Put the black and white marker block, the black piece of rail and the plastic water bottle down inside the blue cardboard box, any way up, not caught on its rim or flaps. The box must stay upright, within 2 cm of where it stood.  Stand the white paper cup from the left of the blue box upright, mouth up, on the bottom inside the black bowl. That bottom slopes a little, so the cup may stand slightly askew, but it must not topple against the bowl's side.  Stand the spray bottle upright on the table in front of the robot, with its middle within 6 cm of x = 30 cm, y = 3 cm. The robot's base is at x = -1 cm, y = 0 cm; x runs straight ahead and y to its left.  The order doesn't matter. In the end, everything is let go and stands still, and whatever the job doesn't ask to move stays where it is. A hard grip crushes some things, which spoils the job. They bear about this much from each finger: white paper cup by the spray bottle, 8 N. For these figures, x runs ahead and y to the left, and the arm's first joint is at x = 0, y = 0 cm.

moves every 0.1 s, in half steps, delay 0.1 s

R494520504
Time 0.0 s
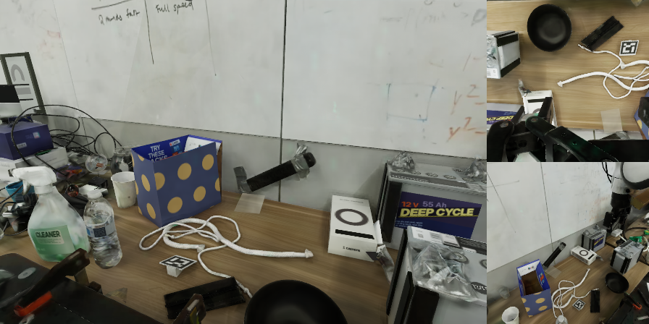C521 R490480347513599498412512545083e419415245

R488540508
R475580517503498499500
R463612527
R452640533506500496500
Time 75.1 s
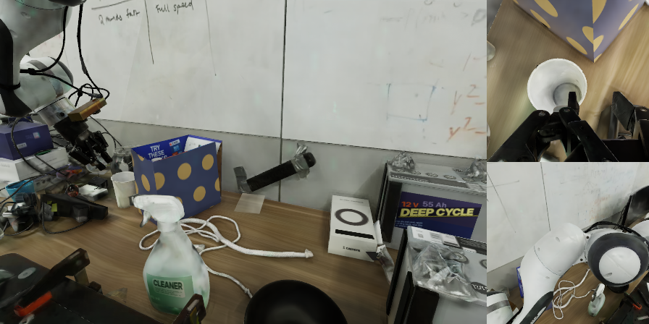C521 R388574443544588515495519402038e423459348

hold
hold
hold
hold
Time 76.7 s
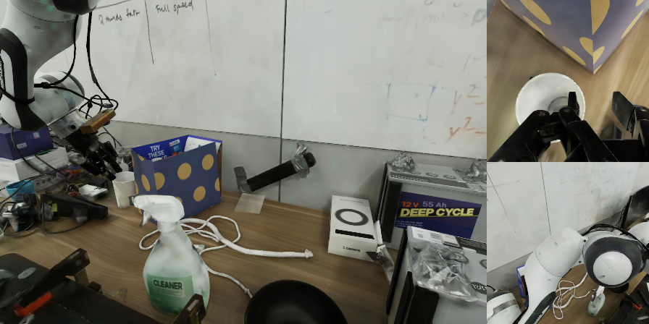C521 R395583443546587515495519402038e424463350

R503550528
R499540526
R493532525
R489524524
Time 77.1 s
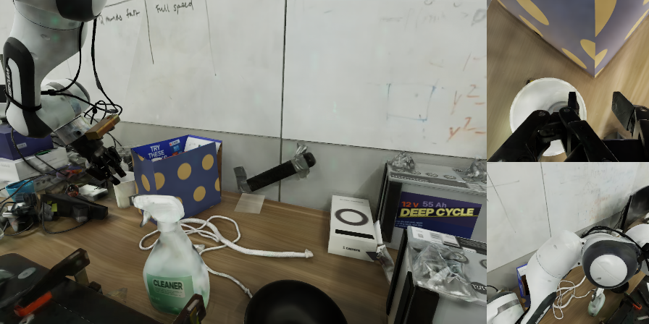C521 R397587443546588514495519402038e425465351

R487518523
R487518523
R487518523
R489518519
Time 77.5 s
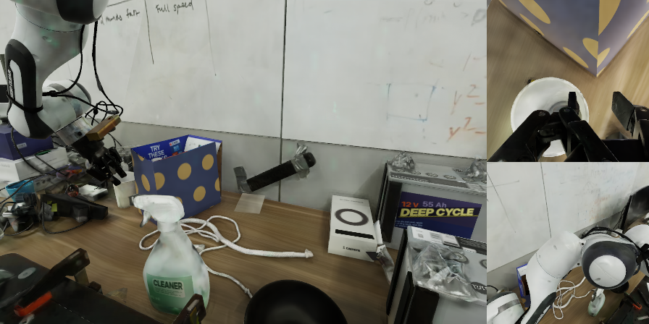C521 R397588444546588515495519402038e425466351

R490514513
R492506507502500501473
R494500504501500498473
R497496501501500498475
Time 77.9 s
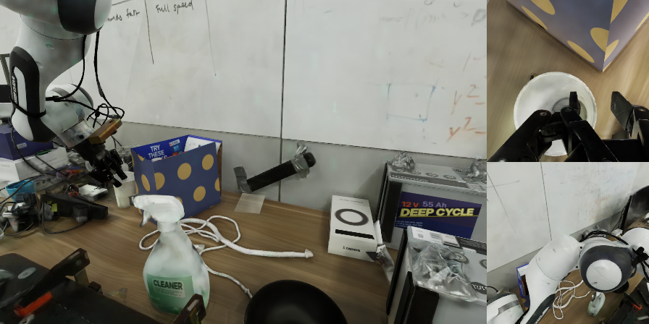C521 R396591446544588516494520402032e424469352

R501494498501500498484
R504494495501500498493
R506496496
R507496494
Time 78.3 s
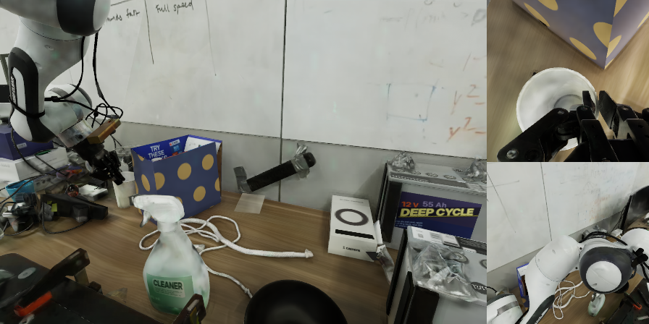C521 R395590447544588516495521402011e424469352

R505496494
R505496494
R505496494
R505496494
R505496494
R502496495
R502496495
R502494496
R503494499
R503496499
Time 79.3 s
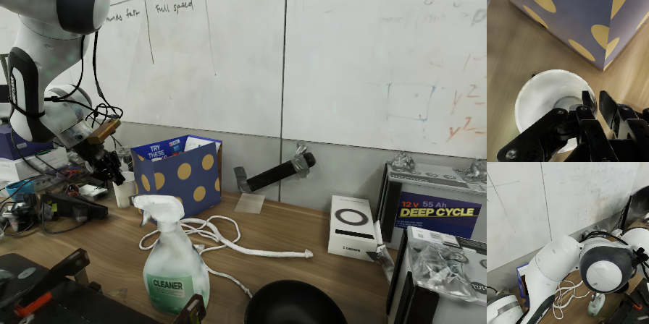C521 R396590446545588517495521402012e424469352

hold
hold
hold
hold
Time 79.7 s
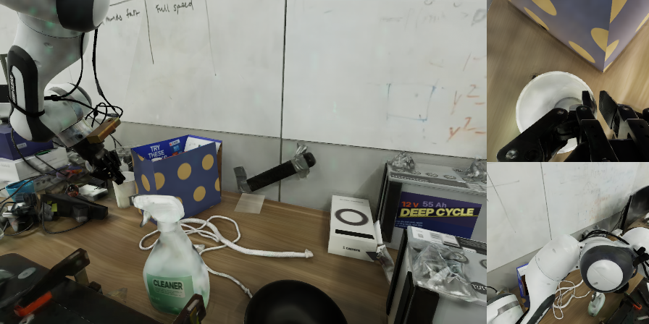C521 R396590446545588517495521402012e424468351

hold
R497504501
R497508501
R497508501499500502490
R497508501499500502490
R497508501499500502492
R497506501
R497506501
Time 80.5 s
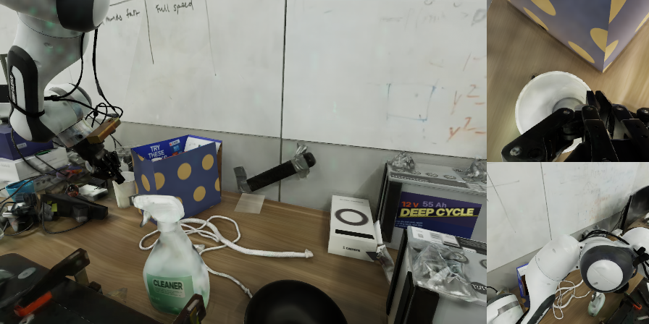C521 R396590446545588517495521402002e424468351

R497506501
R497506501
R497506501
R497506501
R497506501
R497506501
R497506501
R497506501
R497506501
R496506500
R496506500
R496506500
R497500501
R499492502
R499476502
R499460502
R498436504
R498414504
R500410500
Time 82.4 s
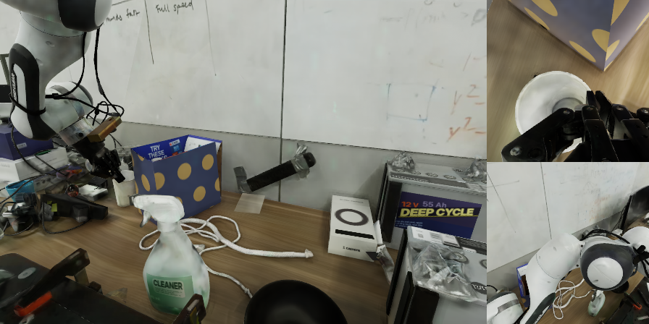C521 R396588447544588517494521403002e425467351

R504414495498498495498
R508430486494498493498
R511442481494498493498
R512456479494498493498
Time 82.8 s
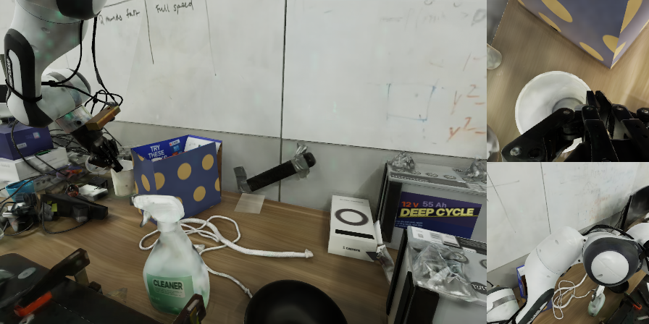C521 R395580450542589518493523403002e425464350

R513462477494498493498
R513466477494498493498
R512468479494498493498
R512466479494498493498
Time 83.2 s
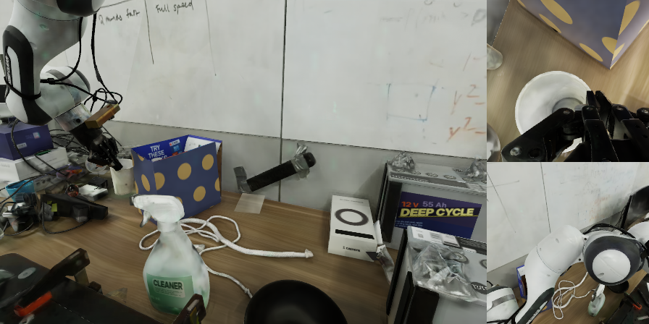C521 R395579449542589518493523403002e425462350

R511466481494498493498
R509468484496498494498
R507478490
R505490494
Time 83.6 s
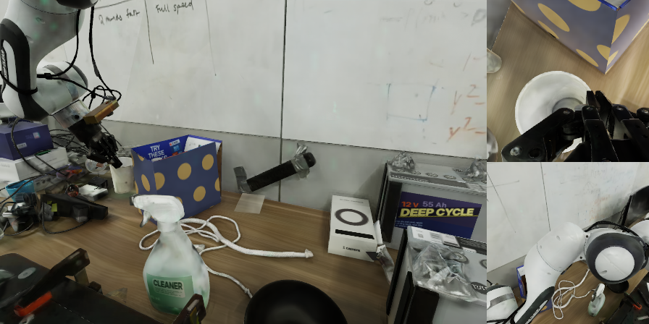C521 R396576448544588516494521402002e425460349

R502500496
R500506500
R501506503
R500504504
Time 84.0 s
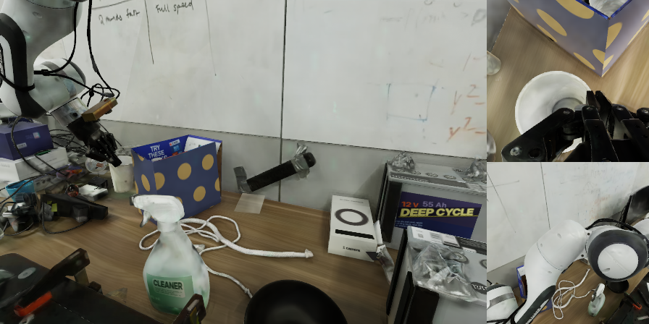C521 R396574446545588516495520402002e425458348

R499504506
R499504506
R498504505
R498504505
R498504505
R498504505
R498504505
R496504505
R496502505
R496502505
R496502505
R496502505
R487488490502504501498
R479472473500508500498
R463440441500516500498
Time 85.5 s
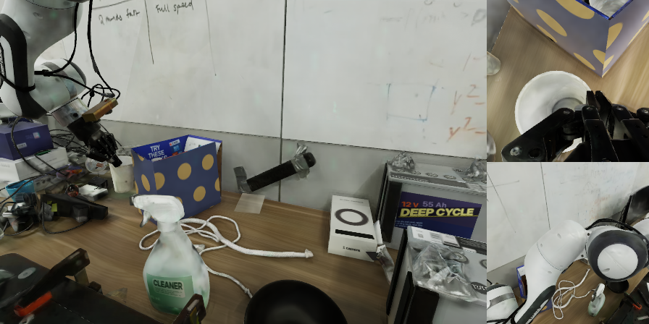C521 R396575446545588516494520402002e425458348

R451410414500524500498
R447380384502530496498
R450364363501532494498
R469358345501536492498
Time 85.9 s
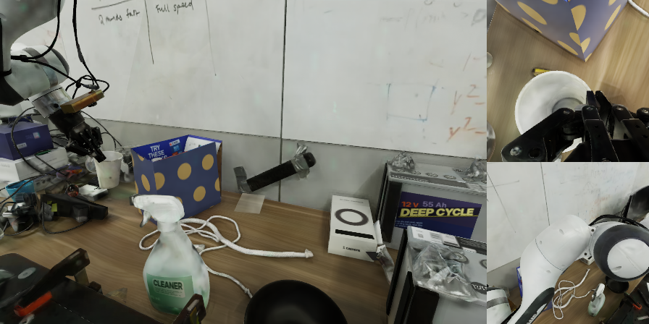C521 R386566438543590511484519403002e423452345

R487360336501540492498
R528372331501544492498
R565384327502546490498
R613410334502546490498
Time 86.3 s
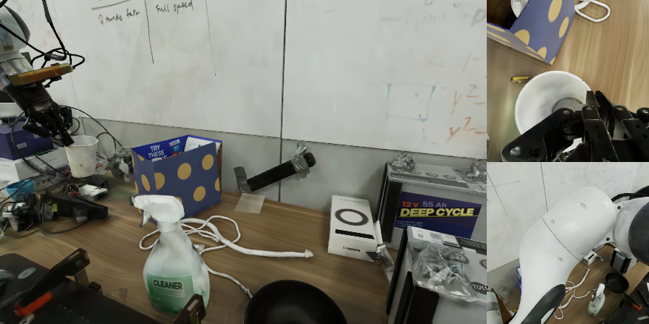C521 R378547419544590502466518408002e422438335

R650432339502546490498
R680458355502544490498
R691478369504540491498
R692492381505538494498
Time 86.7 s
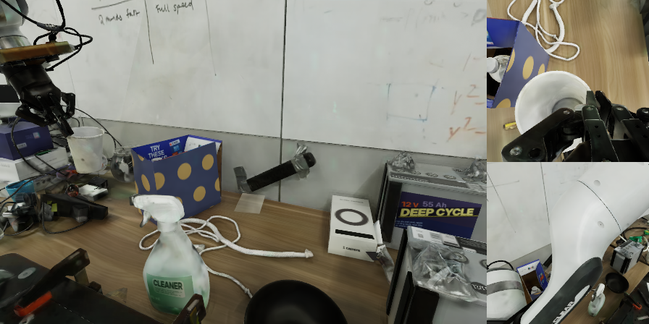C521 R395538402544589491448518417002e428424321

R691500384505536494498
R689502388505534494498
R686502391505532494498
R681502391502530495498
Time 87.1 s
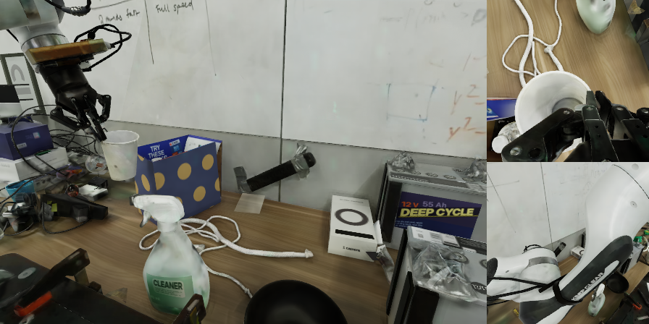C521 R421539390543589483433519428002e433415308

R678502392502528495498
R675502390502528496498
R672502391502528496498
R668504387501528498498
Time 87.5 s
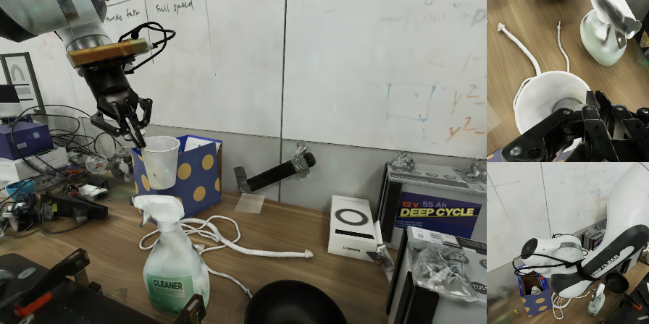C521 R447540379540589477422520440002e435411298

R663506387501528498498
R657510380501528498498
R654512379501528498498
R642520367500526496498
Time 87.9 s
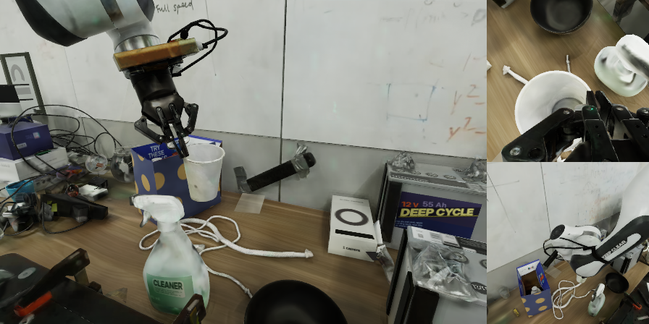C521 R472542367535589471413520455002e437410291

R632526358500526496498
R614540345498526495498
R598550336498526495498
R582558333498524495498
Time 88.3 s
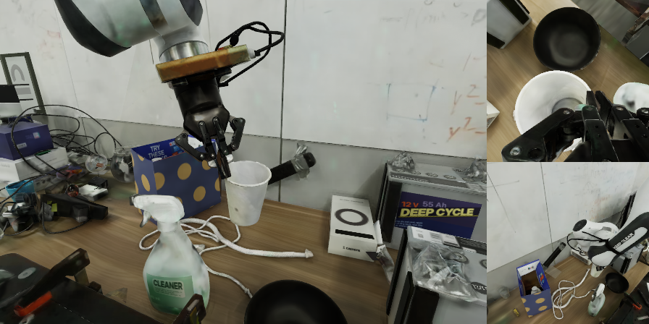C521 R492547349530589466407520470002e440409288

R571564334500526496498
R554560351501524494498
R542558370500522496498
R524548399500518496498
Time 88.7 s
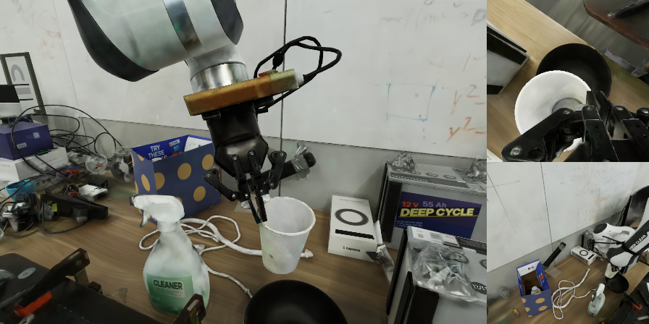C521 R505555328526589462404520481002e444409286

R514540421499514497498
R502528448499510497498
R496518465499506497498
R492512474
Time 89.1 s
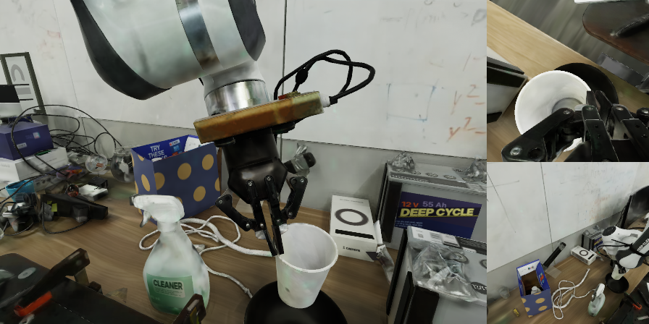C521 R509560319523589461403520488002e448410286

R492508479
R492508479
R492508479
R491506481
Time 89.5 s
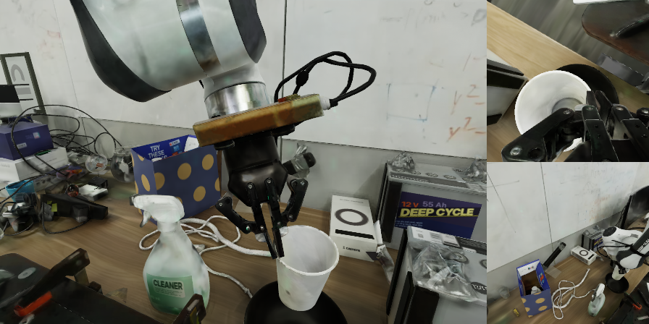C521 R509561318523589461403521489002e448410286

R493504486
R496500494
hold
R499496502
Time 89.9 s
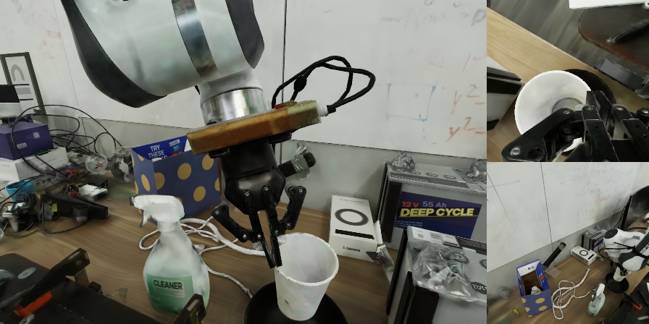C521 R508562316523589460403521489002e448410286

R502496501
R502496501
R503496499
R502496501
R502496501
R500496500
hold
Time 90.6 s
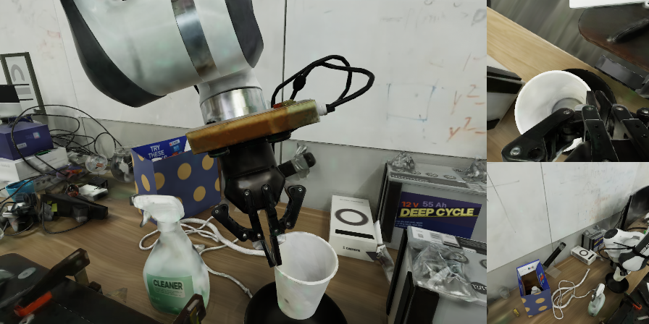C521 R508562316524589460403521489002e448410286

hold
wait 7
R500518500
R500538500
R500566500
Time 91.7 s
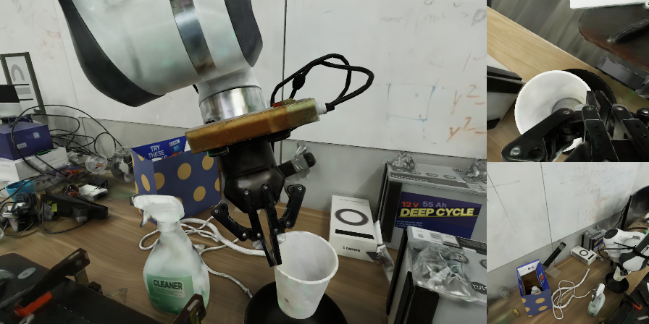C521 R508562316525588460403522489002e448410286

R499590502
R501600503
R505600504
R511586509
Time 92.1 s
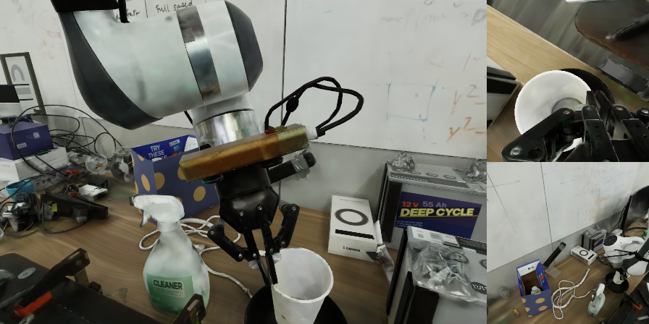C521 R506570315526588460403523487002e454412291

R513574510
R515564511
R513558510
R514546508
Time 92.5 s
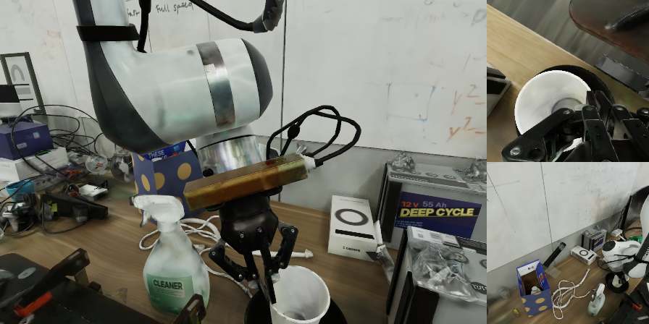C521 R506578315525588460403522488002e462416297

R512536508
R512528508
R510522507
R510520507
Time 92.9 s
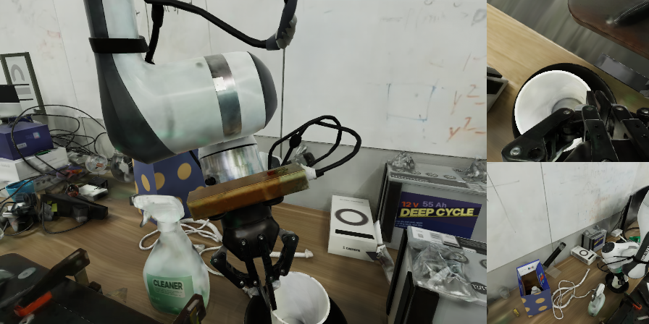C521 R507581315525588460403521488002e465418299

R508518506
R505514504
R500508504
R498502504498498499536
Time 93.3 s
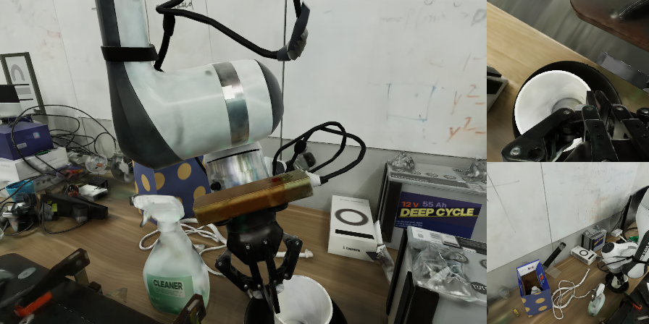C521 R508583316524589460403521489002e467419301

R499498502499498497536
R500494500501500498535
R499494497500500500526
R500494496500500500519
